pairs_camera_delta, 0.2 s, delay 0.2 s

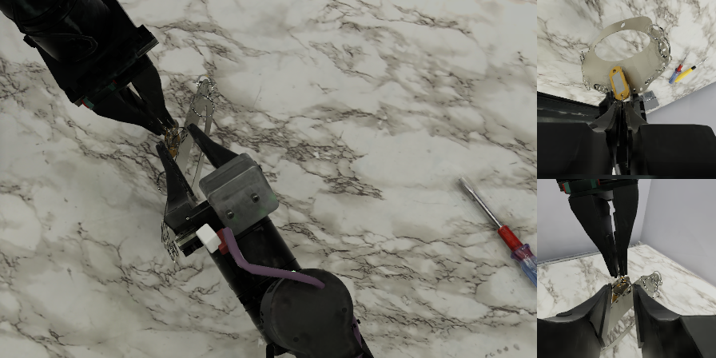R -76 -30 629, -54 -84 9, 84 -54 7, 24. L -99 -57 620, 33 36 88, 79 -61 -5, 2. Camera 755, 0 -38 -92

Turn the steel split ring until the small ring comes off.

R: position x=+0 y=+4 z=+1 rotation rx=+5.9 ry=+10.9 rz=+4.3 grip=-10 | L: position x=+0 y=+0 z=+0 rotation rx=-0.1 ry=+0.4 rz=-0.1 grip=-2
